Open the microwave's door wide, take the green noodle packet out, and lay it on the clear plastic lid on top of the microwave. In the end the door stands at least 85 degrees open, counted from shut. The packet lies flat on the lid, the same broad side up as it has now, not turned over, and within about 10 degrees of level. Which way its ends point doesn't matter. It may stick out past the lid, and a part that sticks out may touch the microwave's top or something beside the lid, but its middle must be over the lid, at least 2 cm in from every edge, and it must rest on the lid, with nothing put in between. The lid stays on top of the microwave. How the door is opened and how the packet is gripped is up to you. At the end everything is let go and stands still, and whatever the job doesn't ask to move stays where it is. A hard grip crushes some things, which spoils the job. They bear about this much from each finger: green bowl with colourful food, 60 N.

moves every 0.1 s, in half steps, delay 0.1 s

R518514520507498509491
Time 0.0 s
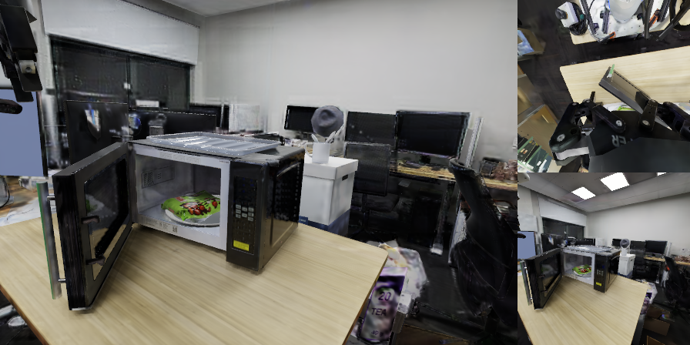C514 R413502363522597494431520570088e320445277

R534528541512496519491
R545538551516496525491
R553546563520494533489
R558546573520494537490
R554538574519494535490
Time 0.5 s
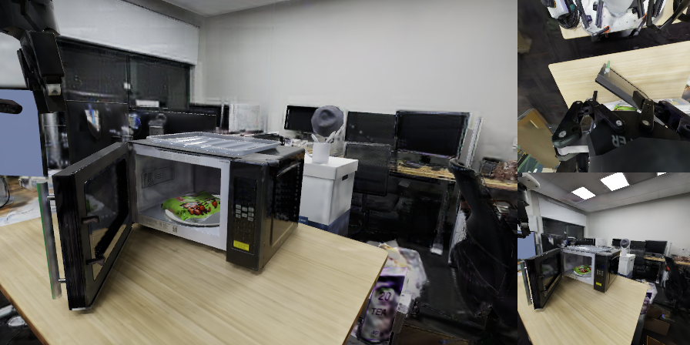C514 R418508368513599502429508570075e326440281

R557534577519494535490
R560532580519492535491
R557528575518492532491
R561530576520492533489
R563532577520494533491
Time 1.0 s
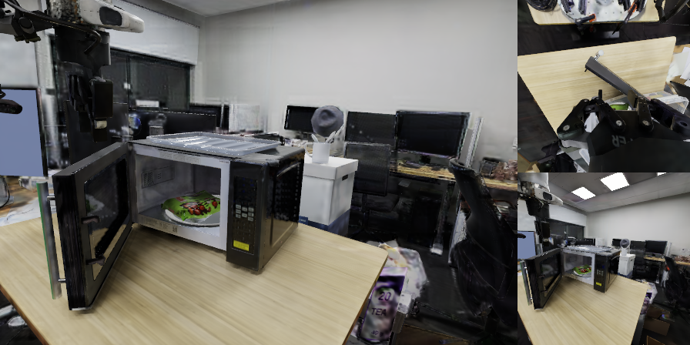C514 R427516379492599513427485567060e343431292

R560530574518494530491
R558542569518496530493
R554554567521496529494
R540544552517498523494
R525556537514500518500
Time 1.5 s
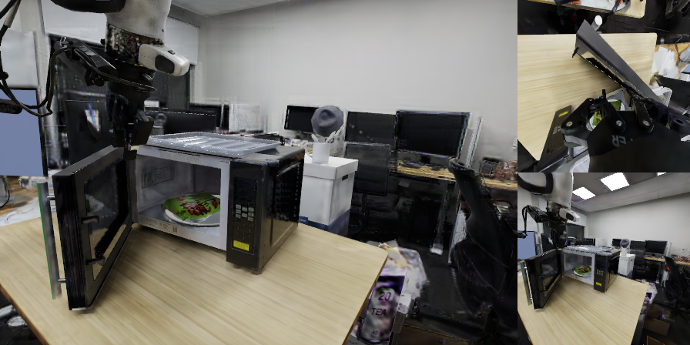C514 R435525390473593524430464562045e359427306

R507564526515504516500
R499552521515504512500
R477552511515506512500
R458552503515508512500
R432538498518508513500
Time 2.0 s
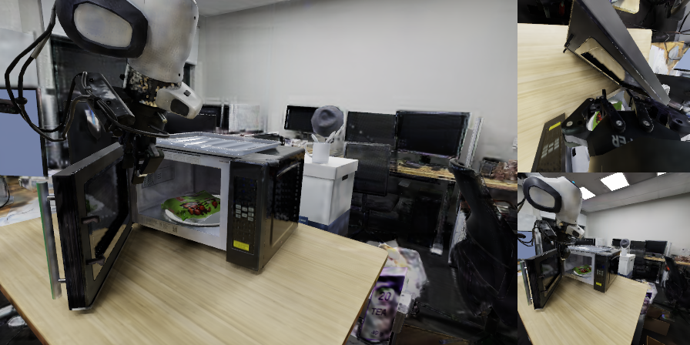C514 R435536393465588531436453561045e366427314

R416524492519510511500
R430506493516508508500
R421488494519508507500
R409480498522510508500
R423480501521508508500
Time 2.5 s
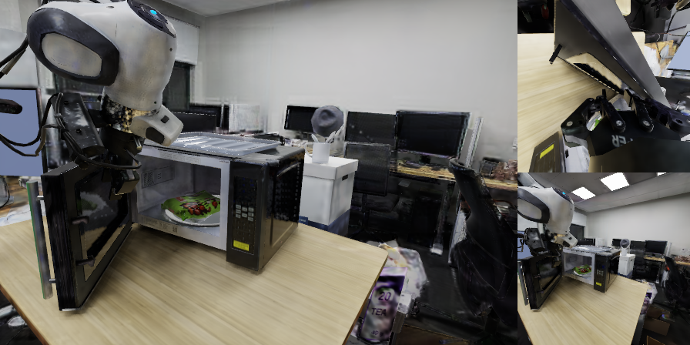C514 R424543391460584537443445561045e364426311

R413484504522510510500
R407484508524512511500
R426486510521510508500
R422488513522510508500
R425486519522510508500
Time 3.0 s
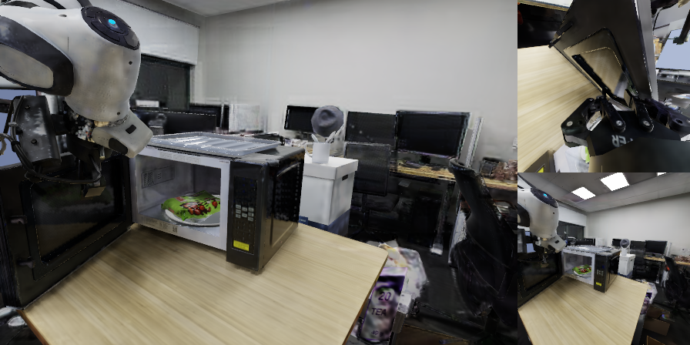C514 R411543391456577546450436559045e358427302

R428486520522512508500
R445486516517508506500
R452486514516508504500
R459484517516506504500
R463484518516506504500
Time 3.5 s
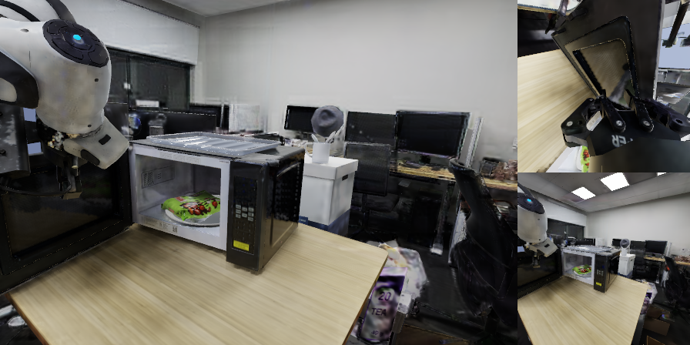C514 R401544393454571553457430557045e355428296

R466486517515506501500
R468486516515506501500
R469486514515506501500
R469484514513506500500
R471484515512506502500
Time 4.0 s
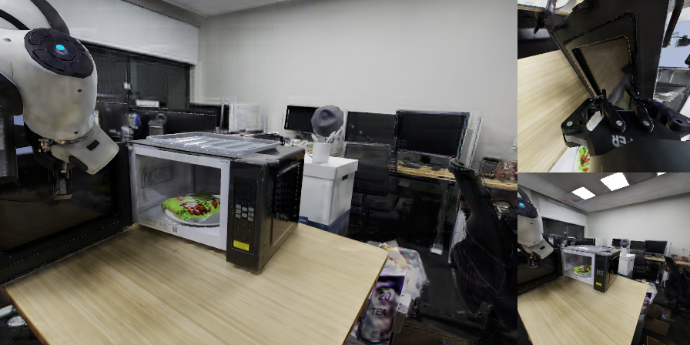C514 R396544395454568557460426555045e354429294

R476484512513504500500e479508475
R481484510511504500500e480508480
R486484508509502499500
R492484505507502498500
R494484504507504498500
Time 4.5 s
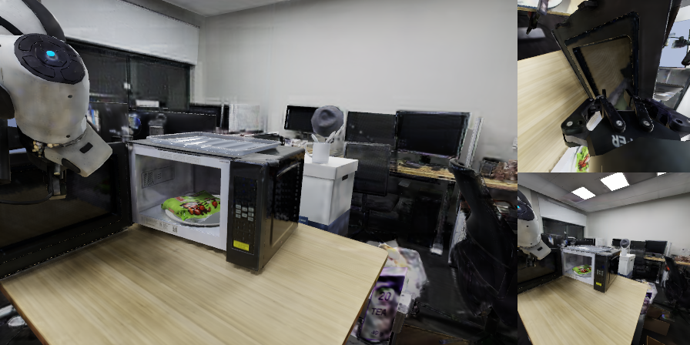C514 R393544396453566559462425554045e354429293

R497484503507504498500
R497486501507502498500
R498490499505502498500
R498494499
hold
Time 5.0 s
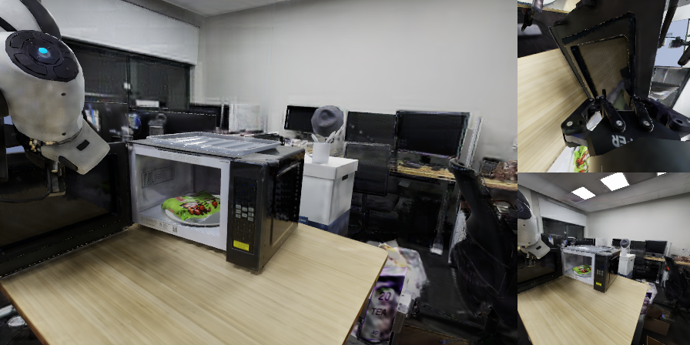C514 R393542396454564561462423552045e352429291

hold
hold
R502504501
R502504501
R502504501
R502504501
R502504501
R502504501
R502504501
R502504501
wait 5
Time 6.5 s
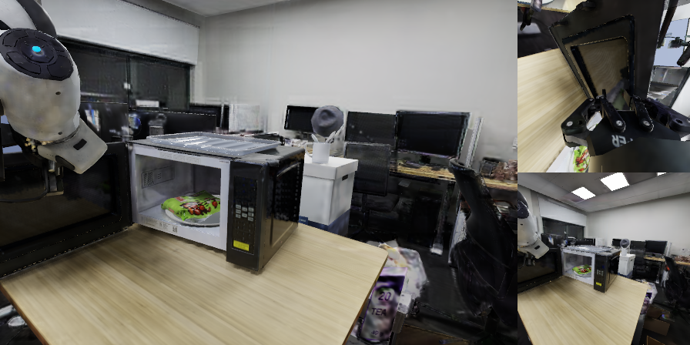C514 R393542396455564562462423552045e351430290

hold
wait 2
R501496503
R501496503
R529506507506506502500
R558516511511512504500
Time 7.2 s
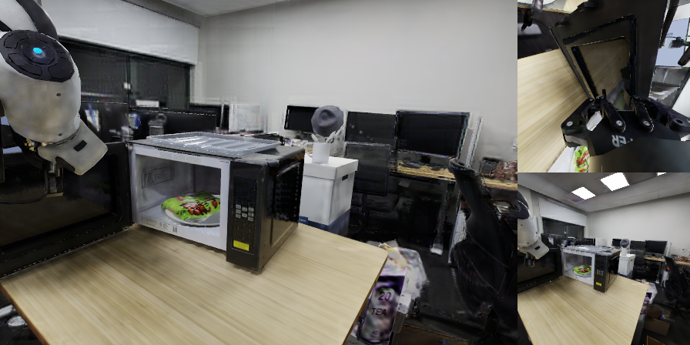C514 R393542396455564562462423552045e352430291

R583526512515518506500
R571528505511514506500
R574534507511514506500
R576530514512514509500
R584528516515516510500
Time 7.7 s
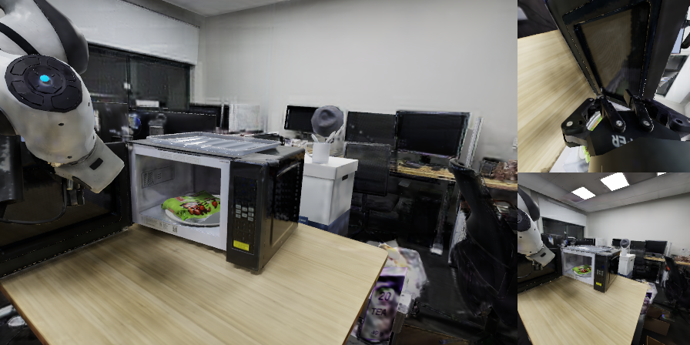C514 R405546397461558572469419549045e359428299

R564522511512512509500
R569526511512512509500
R572526512514514509500
R582526514518516509500
R565522509512512507500
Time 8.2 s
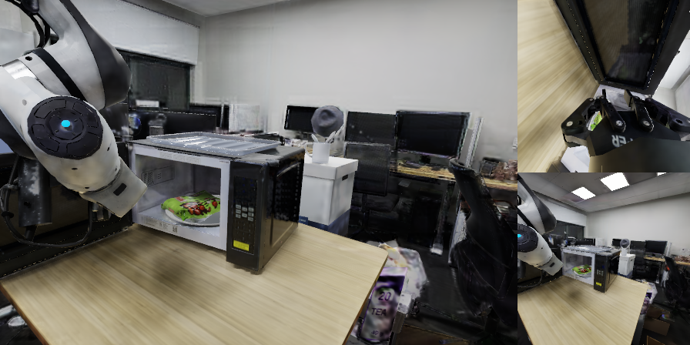C514 R419550400467549580477413544045e370427314

R570528507512512507500
R573526510514514508500
R586526511518518509500
R567522504512514507500
R571526499512514507500
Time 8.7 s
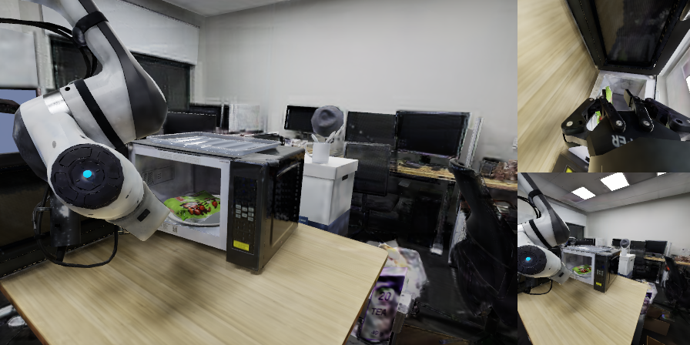C514 R432554403475541588484409538045e380431329

R577522501516516508500
R589520501520518510500
R569516498514514508500
R571522499514514508500
R572522508516514508500
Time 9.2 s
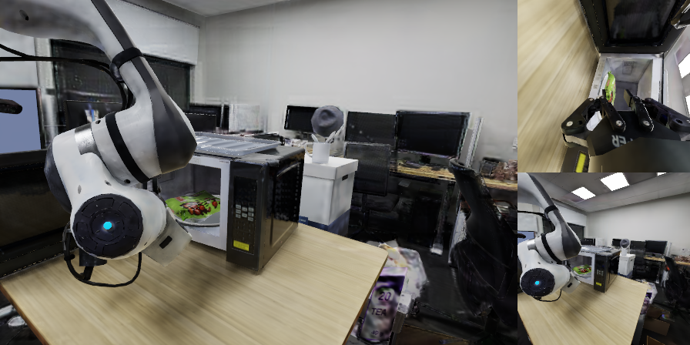C514 R446559404483533593491405531045e390439342

R573518510518516509500
R562516506514512508500
R542518514515510506500
R526512522515510506500
R514508526516508504500
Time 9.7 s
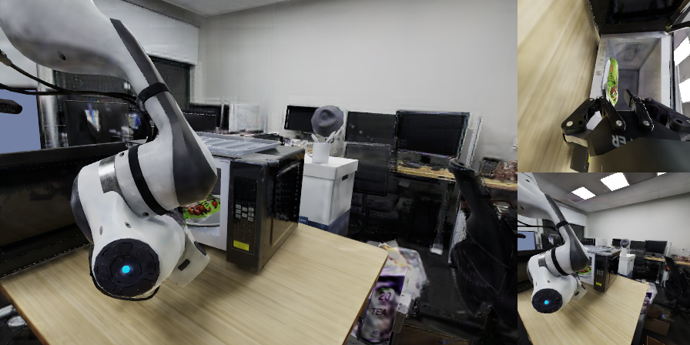C514 R457564407491525597496403524045e399447350

R508504524514508503500
R506500517512506502500
R508496514511506504500
R509494510511506504500
R510492508512504502500
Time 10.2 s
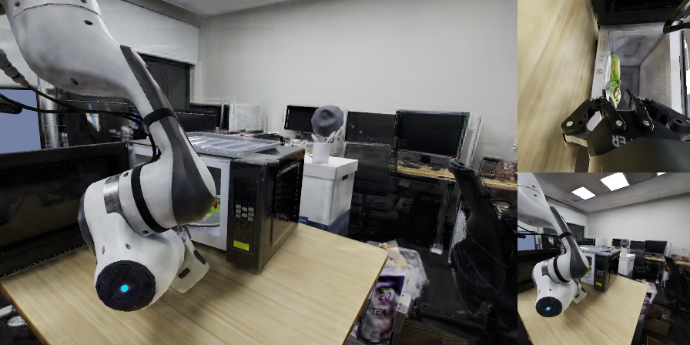C514 R458568412496519598498402519045e401451354

R510494508510504502500
R509492505510504502500
R506490502507502503500
R503488497506502502500
R504484495
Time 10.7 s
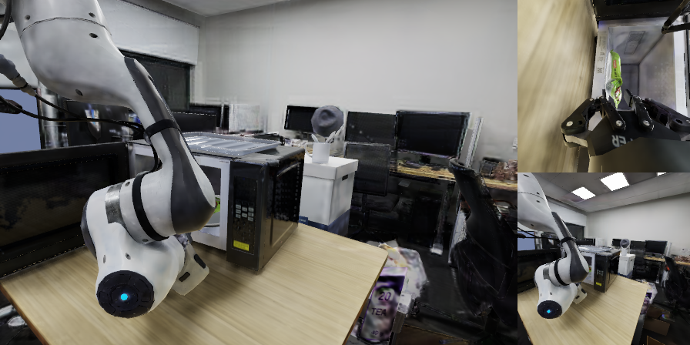C514 R459569415498516599499401516045e403454355

R505482493
R505482493
R503484493
R502488494
R499490497
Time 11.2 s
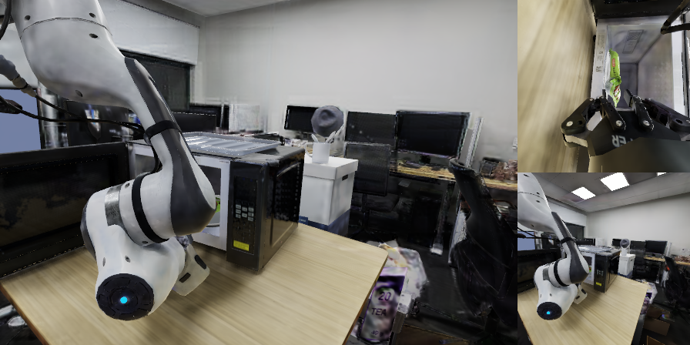C514 R460568414499514599499401514045e403454355

R496492500
R493494502
R493494502
R496494500
R496496500
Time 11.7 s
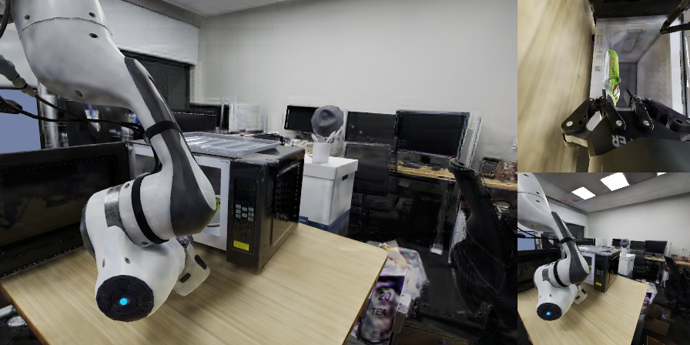C514 R460568414499514599499401514045e404454354

R496496499
R494498498
R494500498
R495502496
R495502496
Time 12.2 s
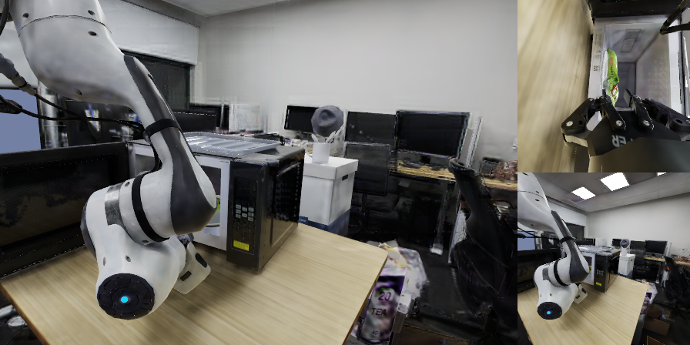C514 R460567414499513599499401513045e403453354

R495502496
R496502499
hold
hold
hold
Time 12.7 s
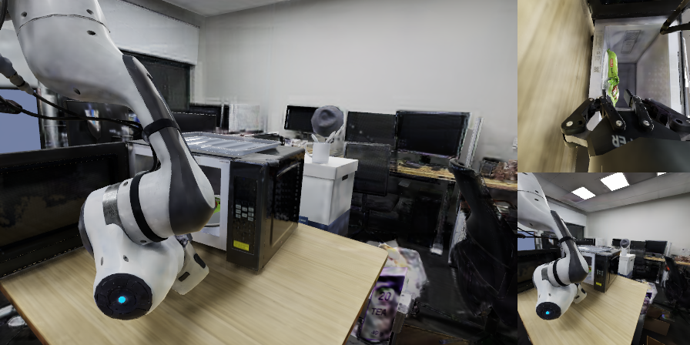C514 R459567414499514599500401514045e403453354

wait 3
R500502506
R500500511
R502500518
R502500518
R503500520500502500500
R506500524
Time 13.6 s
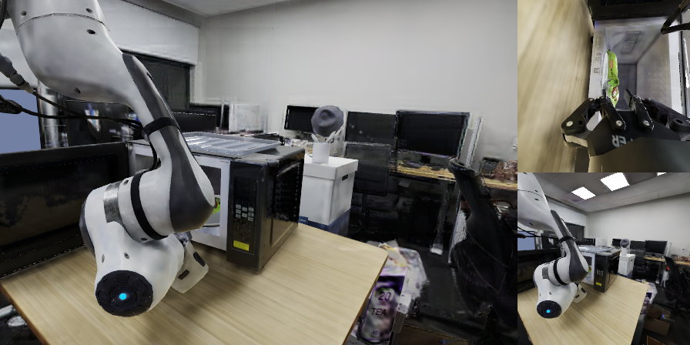C514 R459567415498514599500401514045e403453354

R507500526
R511500523
R514500526501506498500
R515502527501508498500
R518502530503508499500
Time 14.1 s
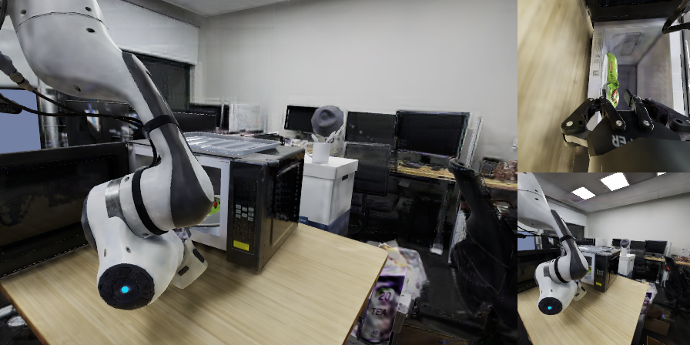C514 R458567417497515599500401515045e402452354

R517502528503508499500
R517502528503508499500
R519502529501508498500
R520500531501508498500
R519500529503508499500
